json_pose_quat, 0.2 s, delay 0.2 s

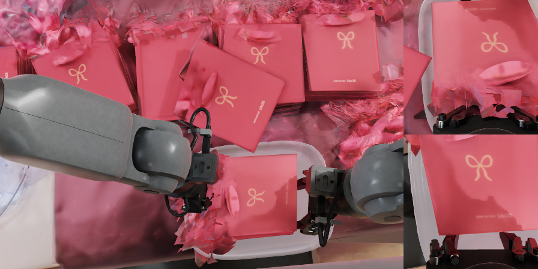R 242 -170 15, 4 24 -97, 98 -17 0, 63. L 274 -28 13, -6 -34 -94, -99 17 0, 3. Camera 112 13 1066, 26 -2 -97, -9 -100 0
{"right": {"position": [0.242, -0.170, 0.015], "rotation": [0.081, -0.760, -0.638, -0.095], "gripper": 0.063}, "left": {"position": [0.274, -0.028, 0.013], "rotation": [0.134, 0.635, -0.752, 0.114], "gripper": 0.003}}

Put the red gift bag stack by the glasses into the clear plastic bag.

{"right": {"position": [0.243, -0.175, 0.028], "rotation": [0.065, -0.758, -0.643, -0.085], "gripper": 0.062}, "left": {"position": [0.273, -0.019, 0.025], "rotation": [0.120, 0.634, -0.757, 0.105], "gripper": 0.043}}
